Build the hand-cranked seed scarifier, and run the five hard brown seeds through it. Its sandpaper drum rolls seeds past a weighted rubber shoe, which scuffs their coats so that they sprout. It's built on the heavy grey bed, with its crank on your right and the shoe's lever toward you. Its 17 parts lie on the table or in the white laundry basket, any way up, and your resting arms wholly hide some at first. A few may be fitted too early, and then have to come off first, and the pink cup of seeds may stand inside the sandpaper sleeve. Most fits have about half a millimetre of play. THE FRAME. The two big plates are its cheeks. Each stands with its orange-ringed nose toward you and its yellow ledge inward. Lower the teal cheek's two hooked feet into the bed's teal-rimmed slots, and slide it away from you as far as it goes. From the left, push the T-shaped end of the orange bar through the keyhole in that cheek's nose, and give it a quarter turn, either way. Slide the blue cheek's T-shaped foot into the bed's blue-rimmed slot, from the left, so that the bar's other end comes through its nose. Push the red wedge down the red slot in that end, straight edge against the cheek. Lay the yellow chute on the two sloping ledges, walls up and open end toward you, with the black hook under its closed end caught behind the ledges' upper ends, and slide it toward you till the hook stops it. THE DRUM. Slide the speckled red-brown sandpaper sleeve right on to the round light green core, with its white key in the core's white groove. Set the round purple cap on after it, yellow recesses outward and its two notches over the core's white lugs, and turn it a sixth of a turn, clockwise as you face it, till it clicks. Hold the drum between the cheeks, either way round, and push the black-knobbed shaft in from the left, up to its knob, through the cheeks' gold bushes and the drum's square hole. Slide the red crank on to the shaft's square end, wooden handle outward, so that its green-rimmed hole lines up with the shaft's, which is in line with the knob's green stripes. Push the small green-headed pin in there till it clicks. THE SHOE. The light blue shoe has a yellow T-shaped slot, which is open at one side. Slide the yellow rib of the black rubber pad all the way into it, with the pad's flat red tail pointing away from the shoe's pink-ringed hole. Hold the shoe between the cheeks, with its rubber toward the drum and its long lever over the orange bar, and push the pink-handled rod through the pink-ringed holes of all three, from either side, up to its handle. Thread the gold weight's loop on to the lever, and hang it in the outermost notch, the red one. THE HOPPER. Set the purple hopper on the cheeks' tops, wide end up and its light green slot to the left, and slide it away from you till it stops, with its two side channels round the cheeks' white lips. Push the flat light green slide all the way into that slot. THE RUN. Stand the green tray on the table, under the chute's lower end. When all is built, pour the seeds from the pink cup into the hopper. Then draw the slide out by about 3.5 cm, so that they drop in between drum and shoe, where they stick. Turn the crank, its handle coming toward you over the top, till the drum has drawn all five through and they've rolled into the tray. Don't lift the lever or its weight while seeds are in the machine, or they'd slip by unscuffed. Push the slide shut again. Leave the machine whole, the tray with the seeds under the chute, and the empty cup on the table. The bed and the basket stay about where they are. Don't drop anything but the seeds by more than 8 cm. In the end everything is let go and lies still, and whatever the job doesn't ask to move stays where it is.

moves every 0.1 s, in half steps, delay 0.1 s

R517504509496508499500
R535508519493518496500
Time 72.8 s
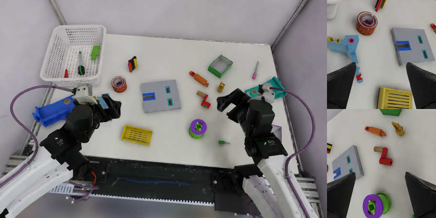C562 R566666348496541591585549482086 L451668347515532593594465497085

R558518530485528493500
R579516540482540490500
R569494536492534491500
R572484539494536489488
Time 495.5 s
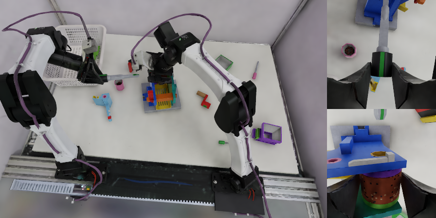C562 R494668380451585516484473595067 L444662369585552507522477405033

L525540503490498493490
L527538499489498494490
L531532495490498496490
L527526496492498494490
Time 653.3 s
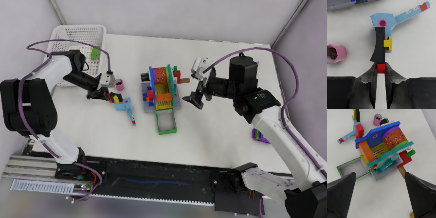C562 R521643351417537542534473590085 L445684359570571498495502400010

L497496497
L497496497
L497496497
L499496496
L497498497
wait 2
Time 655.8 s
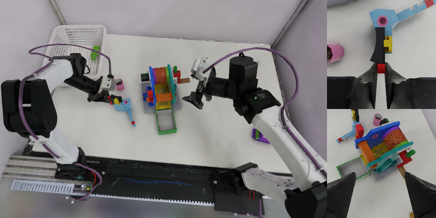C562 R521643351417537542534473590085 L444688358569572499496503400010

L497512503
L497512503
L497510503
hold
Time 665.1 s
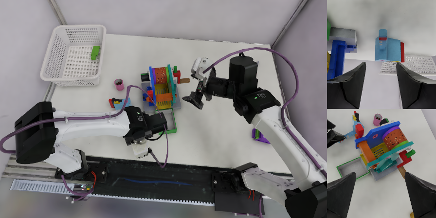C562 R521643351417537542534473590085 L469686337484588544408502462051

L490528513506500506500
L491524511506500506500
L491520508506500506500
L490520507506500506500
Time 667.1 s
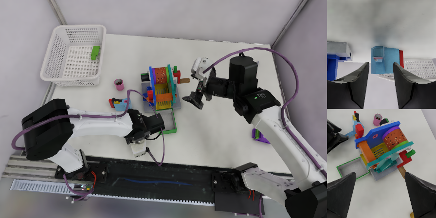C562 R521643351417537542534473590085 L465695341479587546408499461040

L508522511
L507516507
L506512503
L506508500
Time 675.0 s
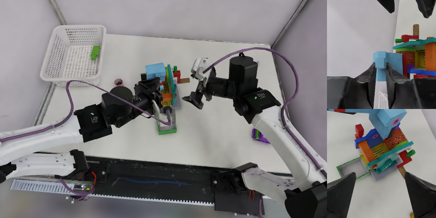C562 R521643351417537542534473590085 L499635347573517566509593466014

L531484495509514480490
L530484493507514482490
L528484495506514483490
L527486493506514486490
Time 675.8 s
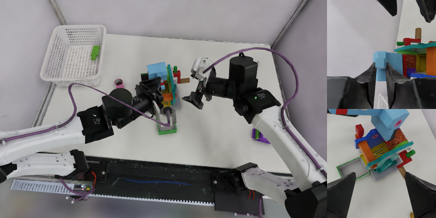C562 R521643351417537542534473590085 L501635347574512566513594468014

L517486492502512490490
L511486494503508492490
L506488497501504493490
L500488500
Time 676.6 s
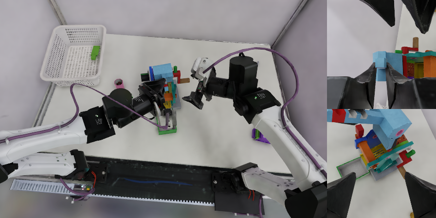C562 R521643351417537542534473590085 L504634346579510560514593467014

L496490504
L496492501
L496492501
L496492501
L497492500
L497492500
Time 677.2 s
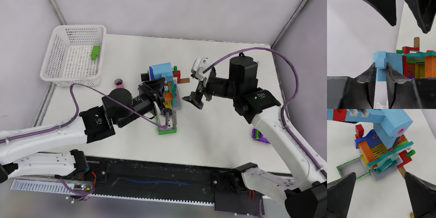C562 R521643351417537542534473590085 L504634346579509561515593467014

L499492499
L499494499
L500494500
L501494499
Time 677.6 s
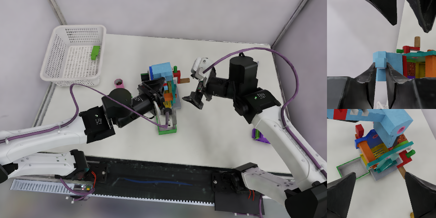C562 R521643351417537542534473590085 L503634346578509562515593467014

L501496499
L501496499
L501496499
L501496499
L501496499
L501496499
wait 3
L499498499
L497502500501502499490
L497506500
L499512499
L499520501
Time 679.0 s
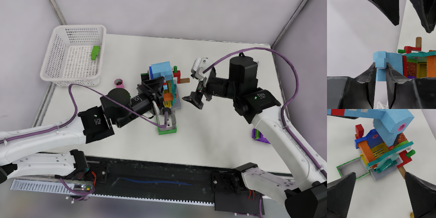C562 R521643351417537542534473590085 L503632346578507562517593468014

L499528501
L499530501
L499534501
L496536501499500507490
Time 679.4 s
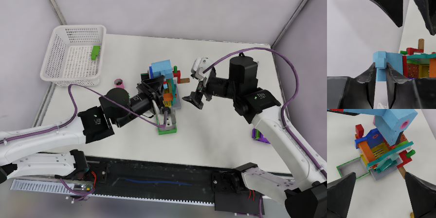C562 R521643351417537542534473590085 L503631346579505562519593469014

L494538500499500507490
L492540500497500508490
L489540500497500508490
L492538500497500508490
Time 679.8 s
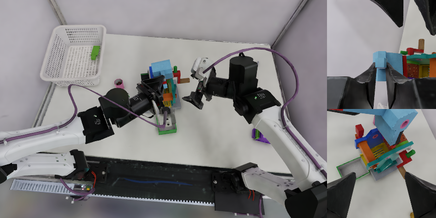C562 R521643351417537542534473590085 L503631346579504562519593469014

L493542501497500508490
L494546503496500510490
L496546501496500510490
L496544501496500510490
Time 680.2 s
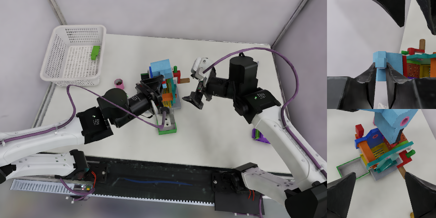C562 R521643351417537542534473590085 L502631346578504562519593469014

L496538501497502508490
L499524501
L500512500
L501512499
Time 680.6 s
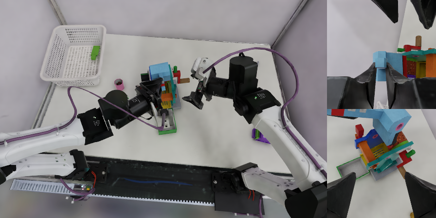C562 R521643351417537542534473590085 L502634346579506562517593469014

L501512499
L501512499
L500512500
L500510500
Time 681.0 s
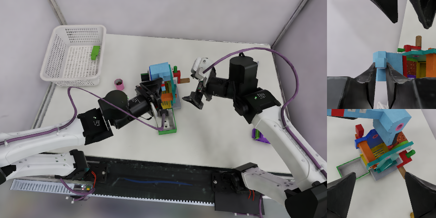C562 R521643351417537542534473590085 L502634346579506561517594469014

L500510500
L500510500
L500510500
L500510500
L500510500
L500510500
L500510500
L500510500
L508502500497500508490
L514494500497500511490
L520492500496500518490
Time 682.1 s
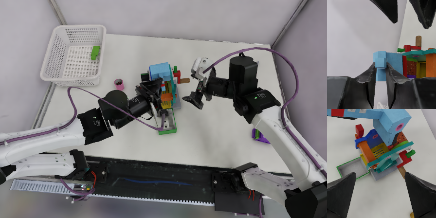C562 R521643351417537542534473590085 L502634346579507561516594469014

L524490502496500521490
L521486499497500520490
L517482500498500516490
L513474499500498508490
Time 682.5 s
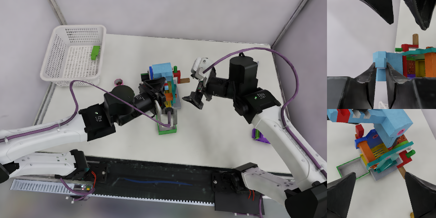C562 R521643351417537542534473590085 L504635346578516560507594466014

L511466500
L501464499503498494490
L493462499506498486490
L489460497507498479490
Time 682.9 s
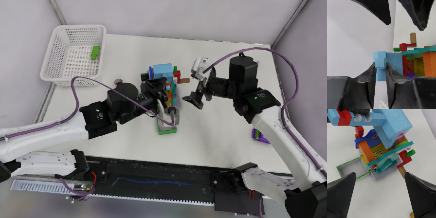C562 R521643351417537542534473590085 L505635347578519560504593464014

L486458494509498475490
L487464496507498476490
L493468499507498479490
L496476501504498482490
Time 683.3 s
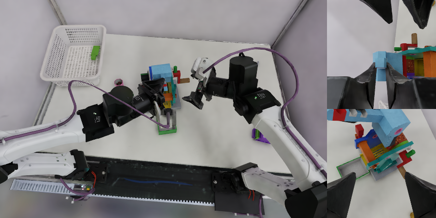C562 R521643351417537542534473590085 L503635346578514560509594466014

L499482501504498484490
L501484501503498486490
L501484501503500489490
L501484501502500490490
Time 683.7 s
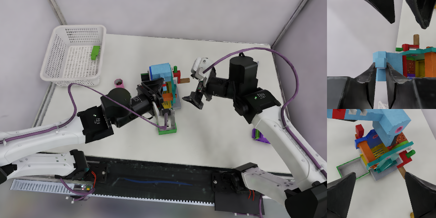C562 R521643351417537542534473590085 L503635346579511561512594467014

L501484501500500492490
L503486500501500493490
L503486500501500493490
L503486500501500493490
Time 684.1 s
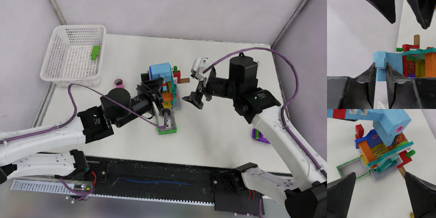C562 R521643351417537542534473590085 L502634346579510561513594467014

L503486500501500493490
L503486500
L503488500
L501488499
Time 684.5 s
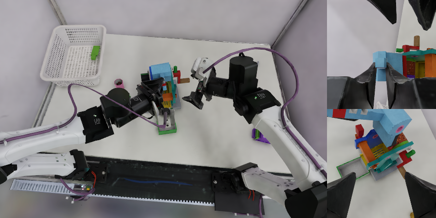C562 R521643351417537542534473590085 L503634346579509561515593466014

L500488500
L500486500
L500484500
L500486500
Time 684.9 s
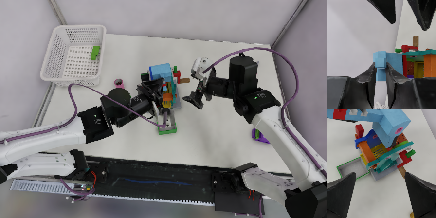C562 R521643351417537542534473590085 L503634346579509561515593466014

L500488500
L500490500
L500492500
L500494500
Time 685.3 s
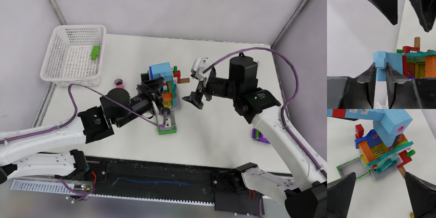C562 R521643351417537542534473590085 L503634346579508561516593467014

L500494500
L500494500
L500494500
L500496500
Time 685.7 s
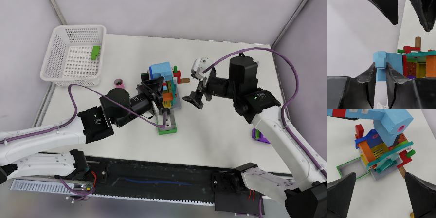C562 R521643351417537542534473590085 L503633346579508561516593467014

L500498497
L500502497500500500490
L500506497
L500508497
L499512499
L499520499
L499522499
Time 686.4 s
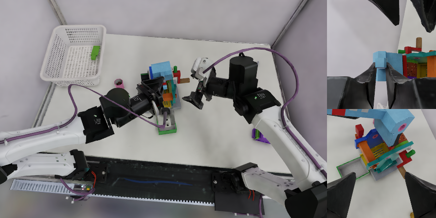C562 R521643351417537542534473590085 L503633346579507561517593468014

L499520499
L497516500
L493514501
L493516499
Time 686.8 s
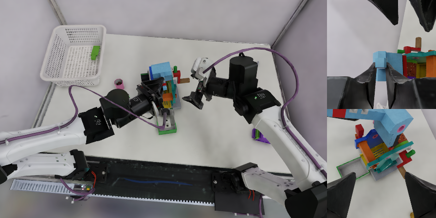C562 R521643351417537542534473590085 L503634346579507561517593468014

L492516497
L492514497
L493510499
L493510499
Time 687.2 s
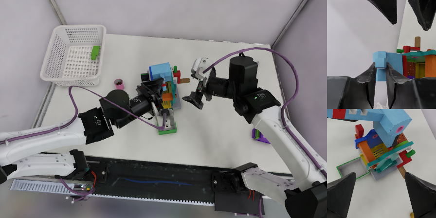C562 R521643351417537542534473590085 L502634346579507561517593468014

L494512500
L494510500
L496506501
L497504503
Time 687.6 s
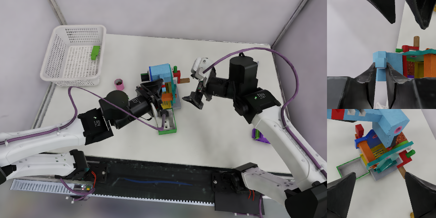C562 R521643351417537542534473590085 L502635345579507560516593468014

L497504503
L499504501
L499504501
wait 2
L501502501500498503490
L504502499499500504490
L507504499
L509504497499500507490
L510504499498500510490
L511504497498500510490
L511504500497500511490
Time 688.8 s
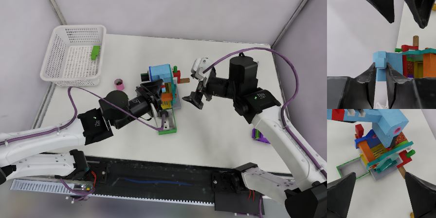C562 R521643351417537542534473590085 L502636345579509560514593468014

L511502500497500511490
L511498503498498510490
L511496503498498510490
L511496503498498510490
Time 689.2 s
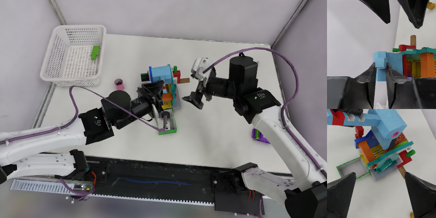C562 R521643351417537542534473590085 L503638345579512560511594467014

L508494503498498510490
L508492503498498510490
L508492503498498510490
L508492503500496511490
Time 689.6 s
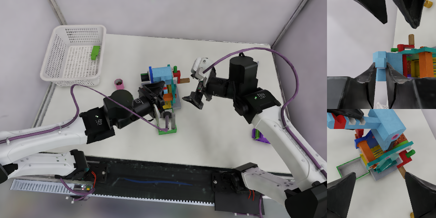C562 R521643351417537542534473590085 L503638345579515559508594466014

L508494503501496510490
L508492503500496508490
L504492504500496506490
L504490504
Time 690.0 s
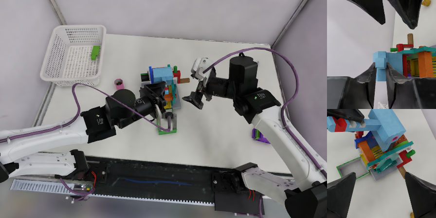C562 R521643351417537542534473590085 L504639345579517559506594466014

L504488504
L504488504
L503488503
L500488503
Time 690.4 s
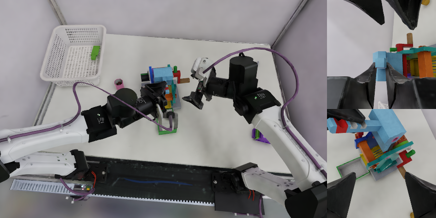C562 R521643351417537542534473590085 L505638345578519560504594465014

L499492501
L500496500
hold
hold
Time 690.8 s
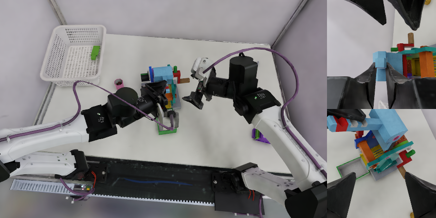C562 R521643351417537542534473590085 L505638345578518560504594465014

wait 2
L501506501
L503516500
L500524503
L499530504
L500538503
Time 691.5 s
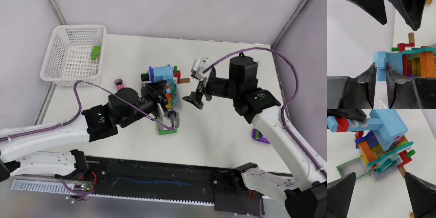C562 R521643351417537542534473590085 L505637346577518561505594466014

L499546501
L500558500
L500564500
L500568500
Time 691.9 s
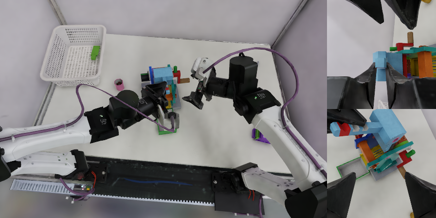C562 R521643351417537542534473590085 L505641346577517561505594467014

L500570500
L500568500
L499564499
L497548500
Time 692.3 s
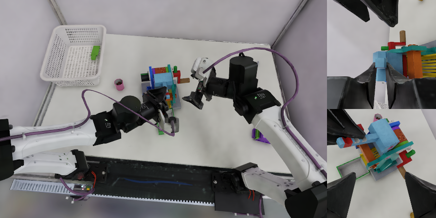C562 R521643351417537542534473590085 L505650346577519561504594466014

L497542500
L496540501
L497544500
L496542499
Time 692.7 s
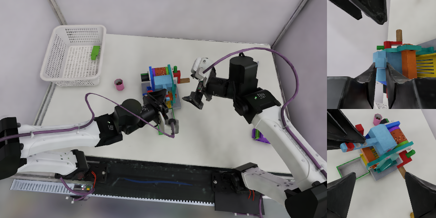C562 R521643351417537542534473590085 L505654347576518562505594467014

L497538497
L496538499
L496540499499506499490
L497542497497506500490
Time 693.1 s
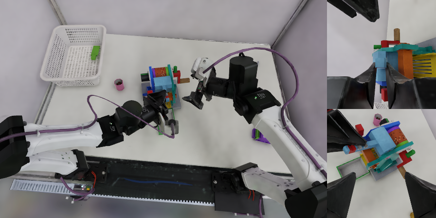C562 R521643351417537542534473590085 L505656348576517563506594467014

L496536496497506500490
L497532494497506500490
L496528493497506500490
L497528491497506500490
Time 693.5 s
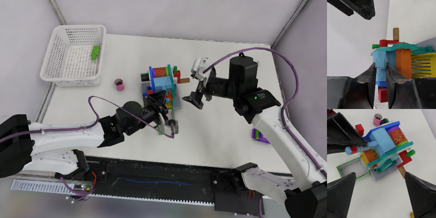C562 R521643351417537542534473590085 L505657348576517563506594468014

L496528493496506501490
L497528491496506501490
L496526493496506501490
L497520494
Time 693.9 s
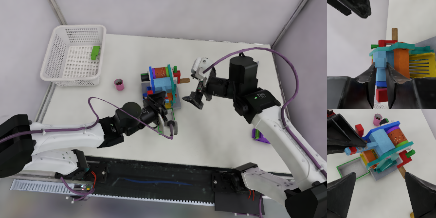C562 R521643351417537542534473590085 L504659348577517561505594467014

L500508497
hold
hold
hold
